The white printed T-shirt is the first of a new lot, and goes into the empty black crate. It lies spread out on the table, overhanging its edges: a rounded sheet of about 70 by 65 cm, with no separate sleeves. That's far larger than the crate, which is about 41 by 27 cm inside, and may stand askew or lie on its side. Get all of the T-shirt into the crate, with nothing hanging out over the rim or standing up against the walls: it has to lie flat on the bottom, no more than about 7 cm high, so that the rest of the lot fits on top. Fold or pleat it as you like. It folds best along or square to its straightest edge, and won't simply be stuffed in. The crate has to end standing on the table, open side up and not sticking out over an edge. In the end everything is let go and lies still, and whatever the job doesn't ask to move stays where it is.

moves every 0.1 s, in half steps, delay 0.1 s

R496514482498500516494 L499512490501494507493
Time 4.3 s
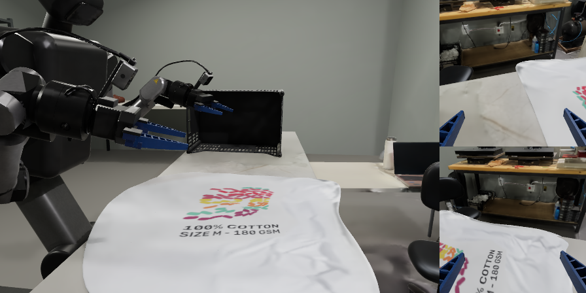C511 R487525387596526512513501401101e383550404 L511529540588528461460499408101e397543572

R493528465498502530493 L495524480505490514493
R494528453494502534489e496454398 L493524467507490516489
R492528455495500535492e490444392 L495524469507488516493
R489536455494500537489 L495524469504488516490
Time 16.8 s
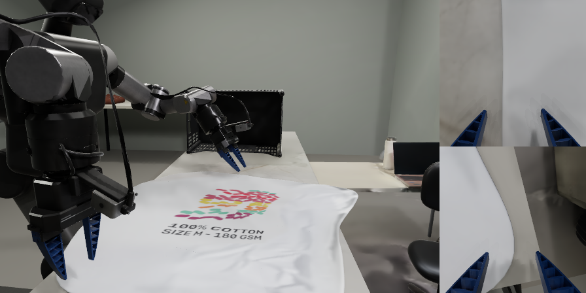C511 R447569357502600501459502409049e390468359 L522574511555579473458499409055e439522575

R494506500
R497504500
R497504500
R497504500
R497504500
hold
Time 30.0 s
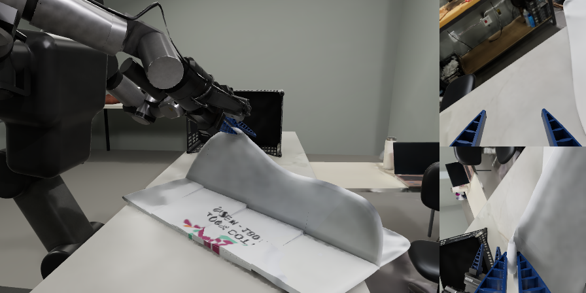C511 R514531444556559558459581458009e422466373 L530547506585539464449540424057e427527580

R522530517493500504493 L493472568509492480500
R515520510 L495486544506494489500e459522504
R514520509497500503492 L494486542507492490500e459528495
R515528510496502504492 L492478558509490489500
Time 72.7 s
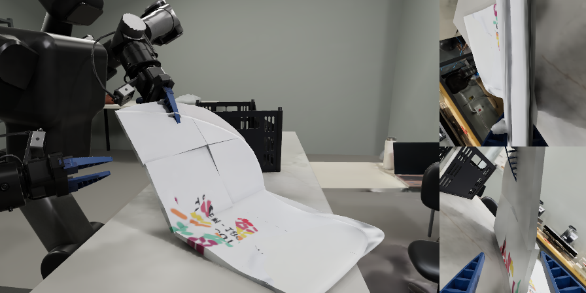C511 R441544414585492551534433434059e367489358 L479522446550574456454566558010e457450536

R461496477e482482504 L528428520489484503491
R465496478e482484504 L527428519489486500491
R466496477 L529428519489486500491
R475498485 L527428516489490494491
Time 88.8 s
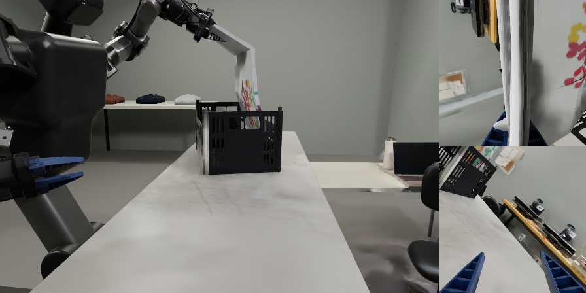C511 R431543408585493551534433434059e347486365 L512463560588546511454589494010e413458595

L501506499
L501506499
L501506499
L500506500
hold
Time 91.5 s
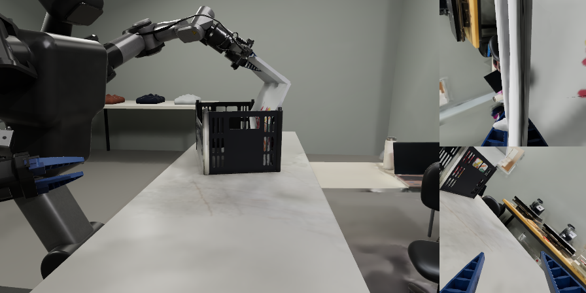C511 R431543408585493551534433434059e347486365 L547490563583555510446584493010e432457586

L521516505
L518514505
L515510504
L513508504
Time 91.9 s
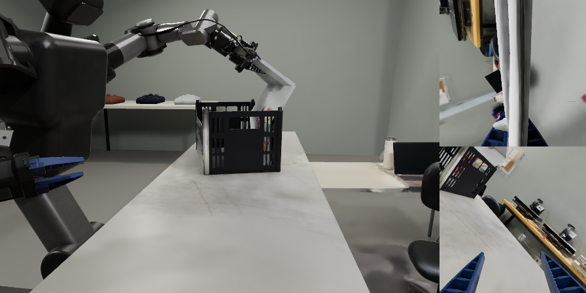C511 R431543408585493551534433434059e347486365 L551493564584554510447584493010e435458585

L511508503
L511508503
L511508503
L508504503
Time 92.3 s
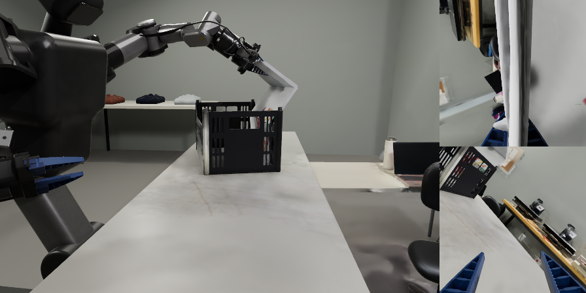C511 R431543408585493551534433434059e347486365 L553494564584554510447584493010e436458584

L503502503
hold
hold
hold
L475516500
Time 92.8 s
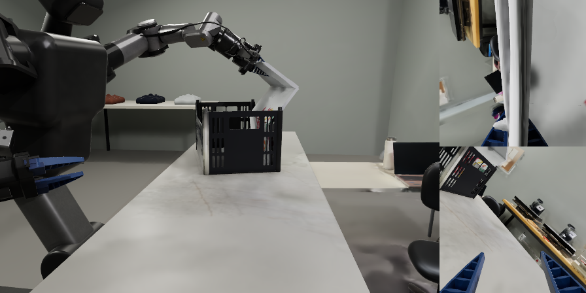C511 R431543408585493551534433434059e347486365 L554494564584554511447584493010e435459584

L449532496
L453532498501502504491
L453534501501500507491
L445536498
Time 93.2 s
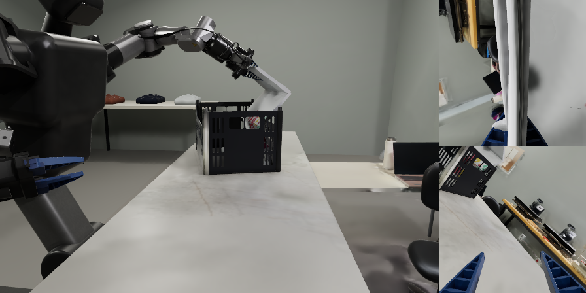C511 R431543408585493551534433434059e347486365 L545500563583555510446584493010e431459588

L452534496501500504491
L455538496501500507491
L451544495498500507491
L458540497500500506491
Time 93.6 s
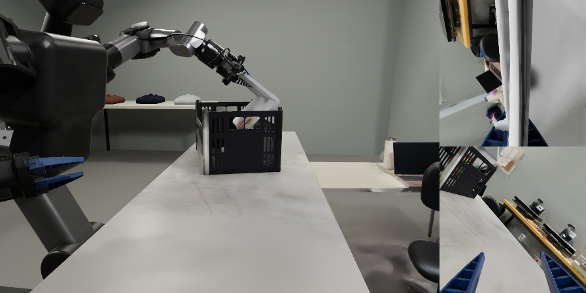C511 R431543408585493551534433434059e347486365 L535508562581558510443582493010e426460591

L470548501500500508491
L477562500500500511491
L480556500498498510491
L486556497498500510491
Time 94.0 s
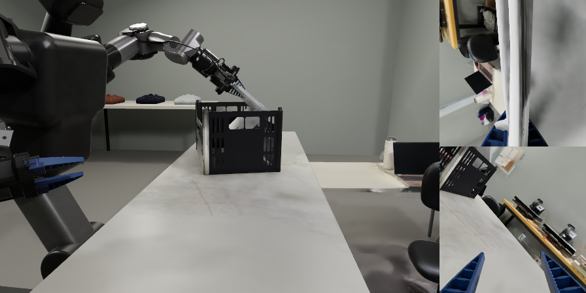C511 R431543408585493551534433434059e347486365 L530518562577563510438578492010e425461592

L489566497498500513491
L492556500500500511491
L496552501500500511491
L496560501498500513491
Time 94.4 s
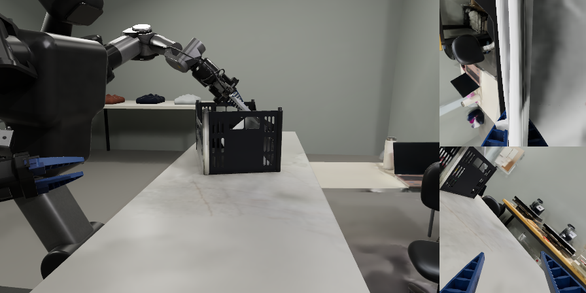C511 R431543408585493551534433434059e347486365 L528529561573568509432573492010e428462591

L496546501498500510491
L497540503500500508491
L500542500500500508491
L497546500500498511491
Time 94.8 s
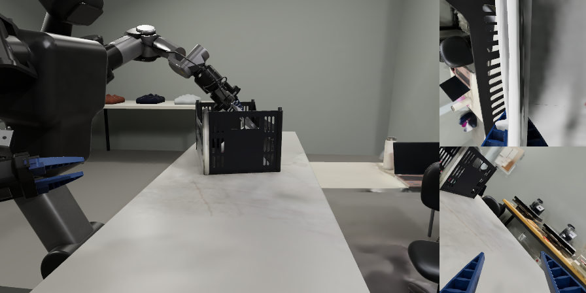C511 R431543408585493551534433434059e347486365 L528537561569572508428569492010e430463590

L499528501498498507491
L499520501499500504491
L499522501500500506491
L497524500
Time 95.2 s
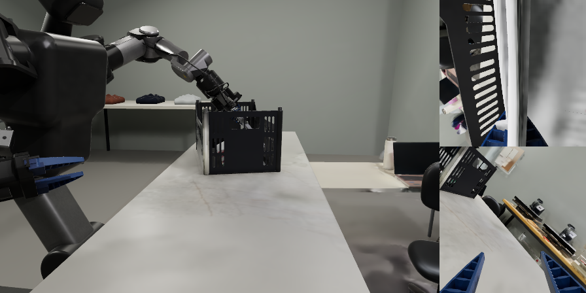C511 R431543408585493551534433434059e347486365 L528543561565576508425565491010e433464588

L499520501500500506491
L499518501
L499516501
L499518501500500503491
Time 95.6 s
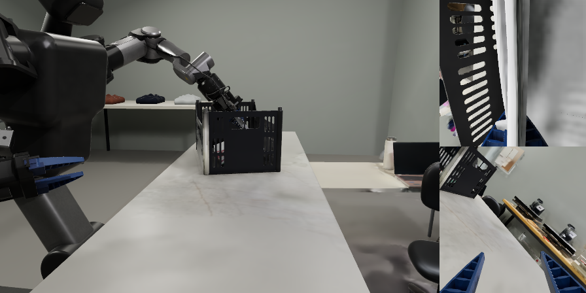C511 R431543408585493551534433434059e347486365 L528546561563577508424564491010e435465588

L499516501
L499510501
L497506500
hold
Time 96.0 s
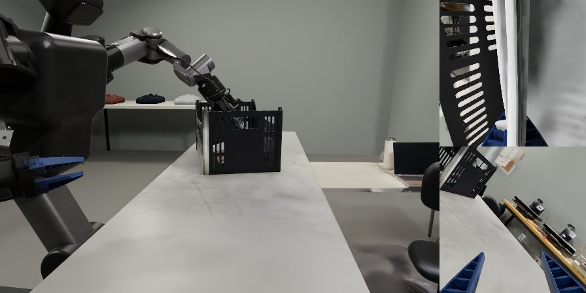C511 R431543408585493551534433434059e347486365 L528548561563578508423563491010e435465587

hold
hold
L483502497498498510519
L469500494498498518519
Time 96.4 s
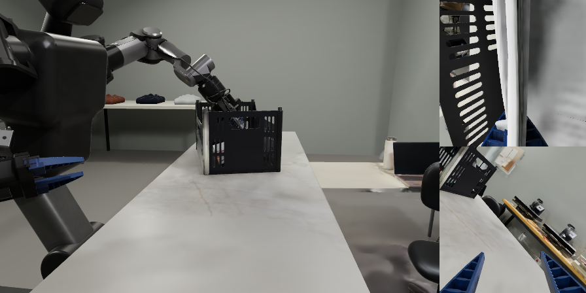C511 R431543408585493551534433434059e347486365 L526549561560580508421560491013e435465587

L468494495497500517540
L472494497496500515530
L467502504497498523540
L466508505498498527530
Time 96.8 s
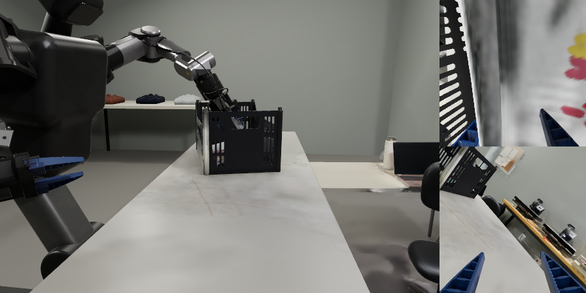C511 R431543408585493551534433434059e347486365 L518550561547588506413547489066e435464587

L469518505495500530529
L469526505495500532516
L474534511495498532508
L477542511495498532500
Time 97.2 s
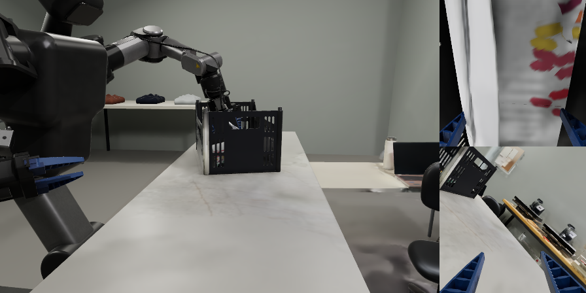C511 R431543408585493551534433434059e347486365 L512555562526597503404526489095e439465584

L484546512497498525500
L490546510498498518500
L493528507500498511500
L494526506501498507500
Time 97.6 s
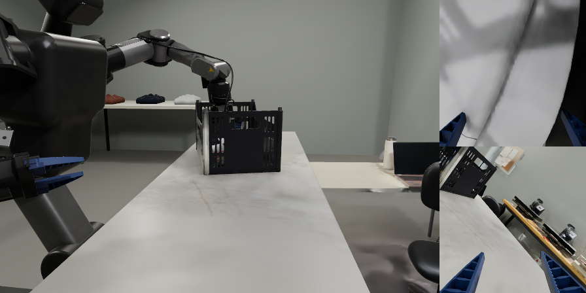C511 R431543408585493551534433434059e347486365 L510563563512599501402512488095e445469581

L497528506500500506500
L497530506498500507500
L499518504
L497516503
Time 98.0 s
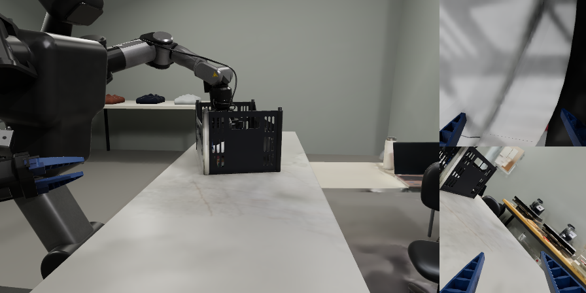C511 R431543408585493551534433434059e347486365 L510567564509600501401509488095e447471579

L499516501500500503500
L499518501
L497516503501500504500
L497516503
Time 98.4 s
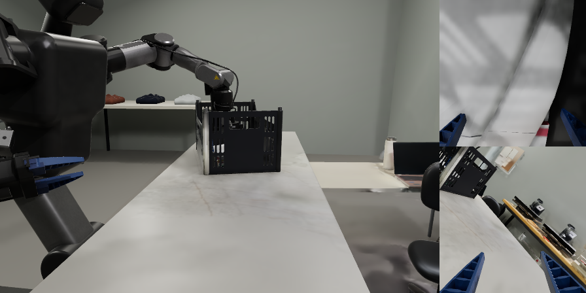C511 R431543408585493551534433434059e347486365 L510570564508600501401508488095e448472578

L497518503
L494514503499500504500
L494508503
L494504503
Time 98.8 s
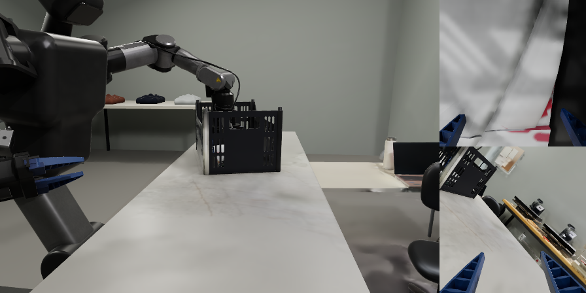C511 R431543408585493551534433434059e347486365 L510572564507600501401507488095e449474577

L494504503
L494504503
L494504503
L493504501
L493504501
L493504501
L493504501
L493504501
L493504501
L493504501
L493504501
L493480504501500499491
L493454504503500497491
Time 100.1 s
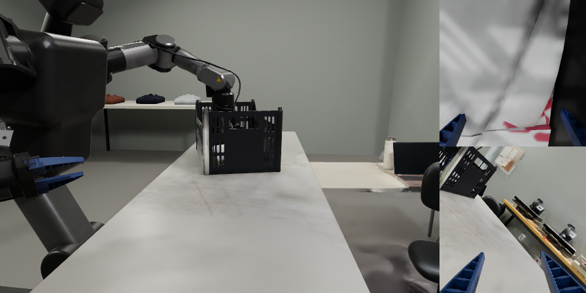C511 R431543408585493551534433434059e347486365 L510571564507600501401507488092e449473578

L494436503501500496485
L501432499500500494490
L504430499500500494486
L506428497500500494491
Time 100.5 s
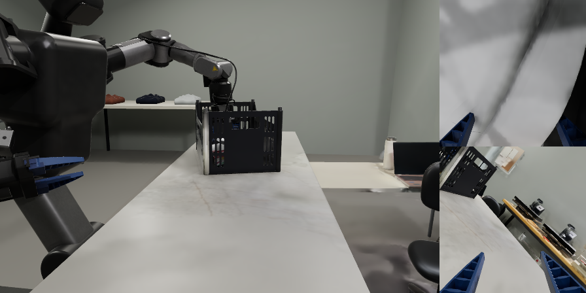C511 R431543408585493551534433434059e347486365 L509558565510600502401510488074e445468581

L506426497500500494486
L506426497500500494490
L504456499500502494495
L504484499
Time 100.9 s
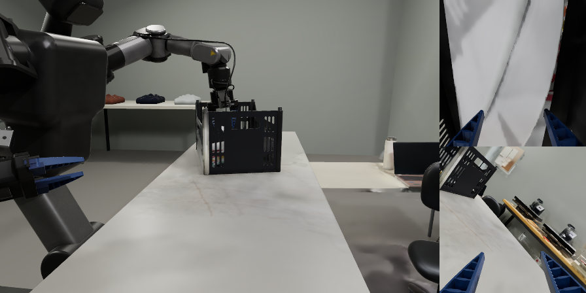C511 R431543408585493551534433434059e347486365 L510546565513599502402513488061e442464582

hold
hold
hold
hold
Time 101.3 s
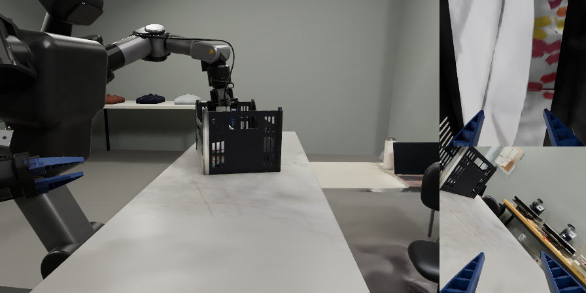C511 R431543408585493551534433434059e347486365 L510546565513599502402513488061e441463582

hold
hold
hold
hold
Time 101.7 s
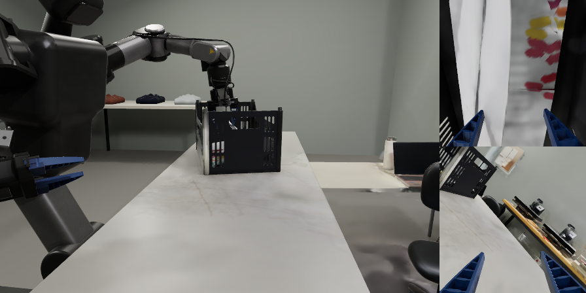C511 R431543408585493551534433434059e347486365 L510546565513599502402513488061e441463582

hold
L507486499500498500510
L514474497500498500510
L516472496499500499515
L513478499500500500510
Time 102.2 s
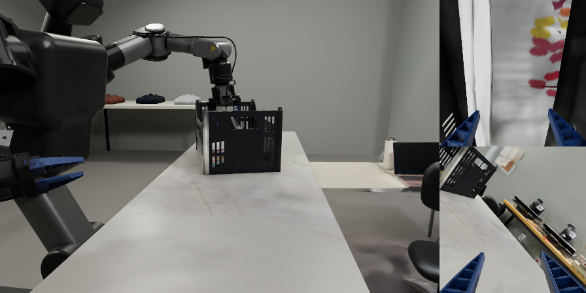C511 R431543408585493551534433434059e347486365 L512542565514599502402514488074e442463581

L510480502500500500516
L510480499499500501511
L504488499499500501506
L501496499
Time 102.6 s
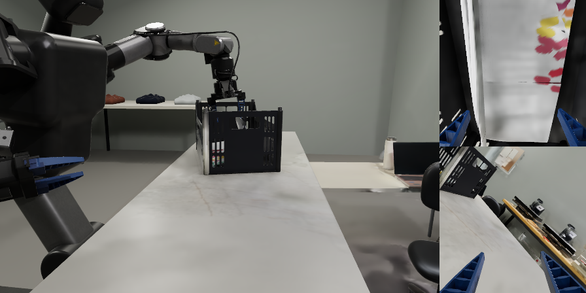C511 R431543408585493551534433434059e347486365 L514538565514599502402514487089e443462580

hold
hold
L509476494501500499485
L517450492501500496485
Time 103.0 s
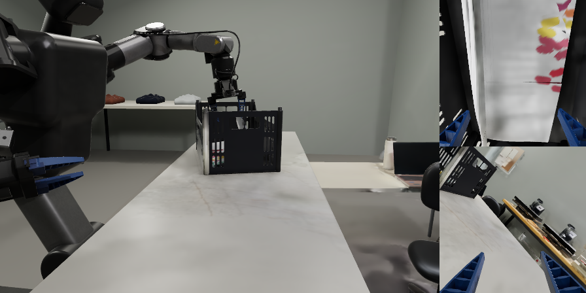C511 R431543408585493551534433434059e347486365 L514538565514599502402514488087e443462579

L537452489502502490467
L548468492502500487474
L554486492502500487463
L557494492502500487475
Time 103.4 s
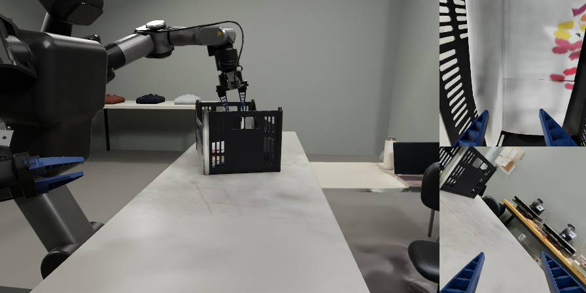C511 R431543408585493551534433434059e347486365 L523529563522598503403522488040e446461576

L555510494502500487467
L554522495502500487479e519502476
L533546499502500493483e513506487
L513562502503500497494
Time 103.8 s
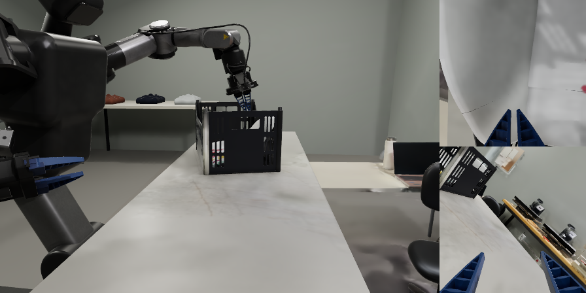C511 R431543408585493551534433434059e347486365 L533532562530595503405530488003e449462572

L496574501
L490576501
L476570501500500506500
L463566499498500510500
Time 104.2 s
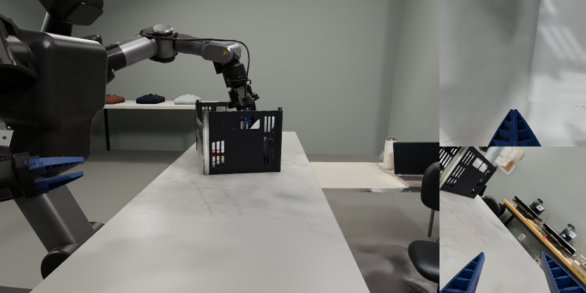C511 R431543408585493551534433434059e347486365 L532547562530595504405530489000e450465573

L451558498498500513500
L443550496498498516500
L451548498500498514500
L458552499501500513500
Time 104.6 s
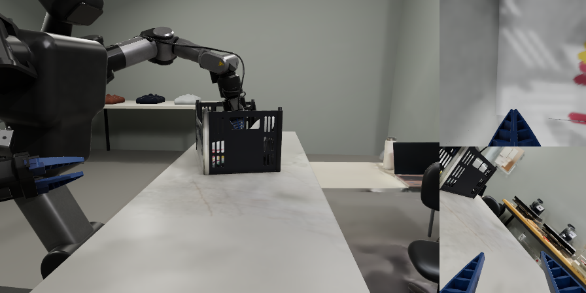C511 R431543408585493551534433434059e347486365 L523557561522598503403522488000e450468575

L470554501500500511500
L480554500500500508500
L489552500
L490552501500500506500
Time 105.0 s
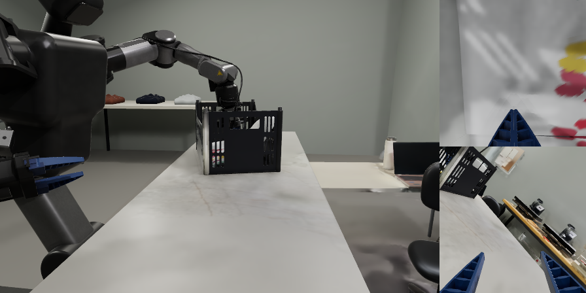C511 R431543408585493551534433434059e347486365 L519567560517599502402517488000e451471574

L494546503
L500540503499498504500
L510524504
L518512505
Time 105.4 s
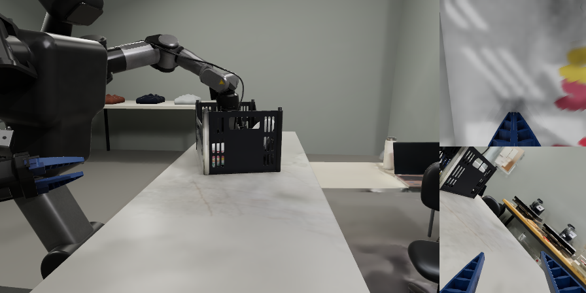C511 R431543408585493551534433434059e347486365 L520573561514599502402514488000e454475572

L520506503501500499500
L520506503
L520504503
L520504503
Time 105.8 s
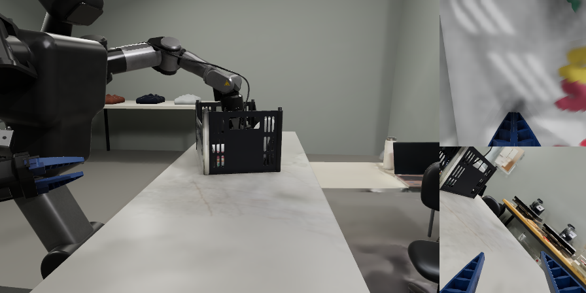C511 R431543408585493551534433434059e347486365 L524574561515599502402515488000e456477570

L518504502501500499500
L516504502
L513504502
L511504503
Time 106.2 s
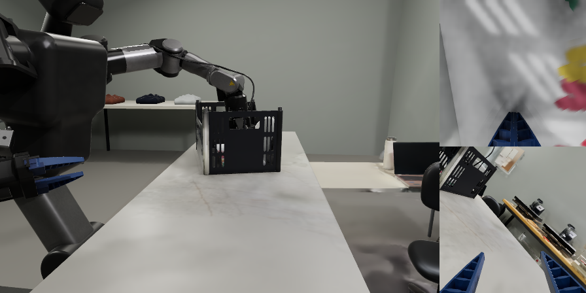C511 R431543408585493551534433434059e347486365 L529573562517599503402517489000e458479567

L510504502500498500500
L510504502
L507506502
L501506501
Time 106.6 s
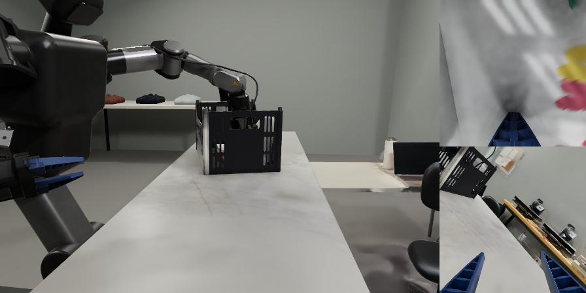C511 R431543408585493551534433434059e347486365 L531573562517598503402517488000e459481565

L497504500
L497504500
L496504501
L496504501
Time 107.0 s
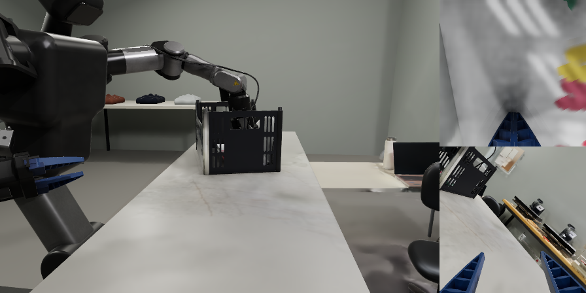C511 R431543408585493551534433434059e347486365 L531574562517599503402517488000e459481564

L497504500
L497504500
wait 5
L497464500499500496500
L496430499499502493500
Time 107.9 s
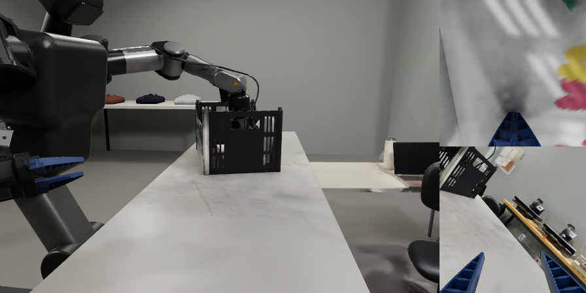C511 R431543408585493551534433434059e347486365 L530573562516599502402517488000e458479566

L503406500500502489500
L500404497502500490500
L500404497502500490514
L504406496500500489508
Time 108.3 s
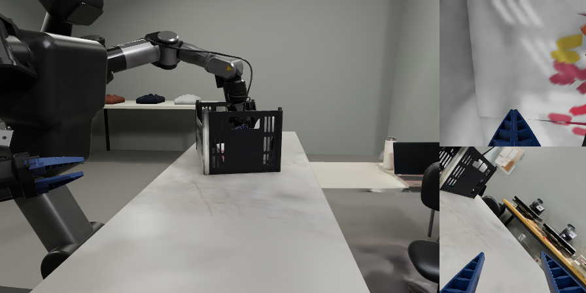C511 R431543408585493551534433434059e347486365 L529555562522597503403522488003e453469571

L510406496500500486521
L513404496500502483514
L516404493502502479532
L516404493502500479524
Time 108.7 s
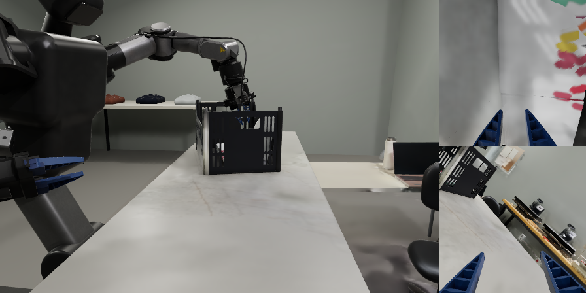C511 R431543408585493551534433434059e347486365 L530537561532595504406532488033e447462575

L517404492502500479537
L518404493502500479525
L511440495502502487513
L506476497500500494500
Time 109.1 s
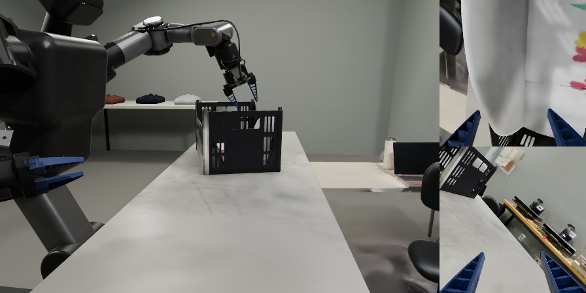C511 R431543408585493551534433434059e347486365 L533522560543590505410543489069e443457577

L501494501
L501494501
L503494500
L503494500
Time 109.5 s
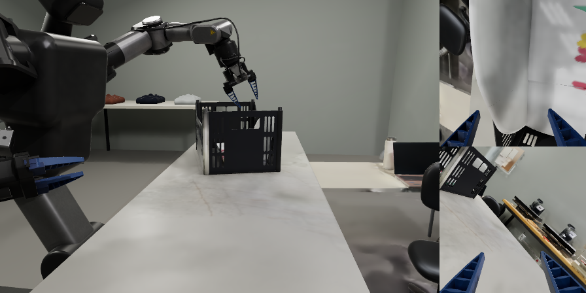C511 R431543408585493551534433434059e347486365 L533522560543590505411543489069e442457577

L501496501
hold
hold
hold
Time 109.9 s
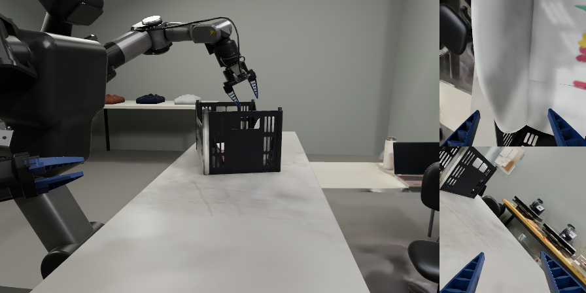C511 R431543408585493551534433434059e347486365 L533521560543590505411544489069e443457577

hold
L528512503500502497513
L555524508500502494513
L538522508500498497507
L531528509501498499508
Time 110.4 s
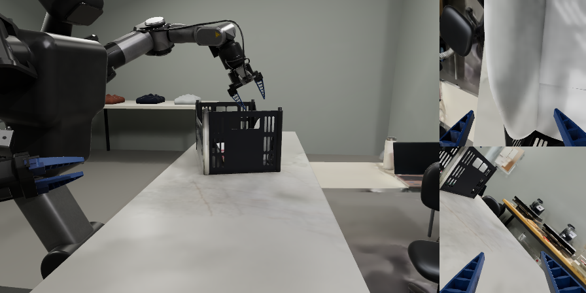C511 R431543408585493551534433434059e347486365 L539523561546589505412546490082e446458575

L541538508500500497508
L537554506500500497505
L527558505500500497500
L521558505500500497500
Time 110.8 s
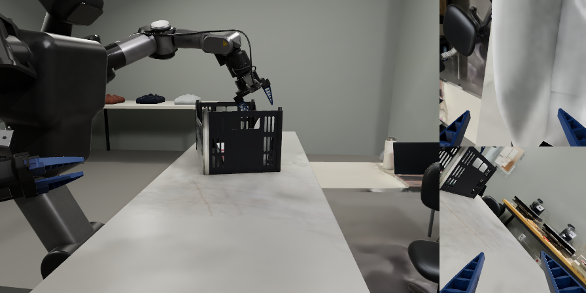C511 R431543408585493551534433434059e347486365 L547532562549587505413549490089e450463572

L518558505501498496500
L491544503
L466530497
L456516495501502499491
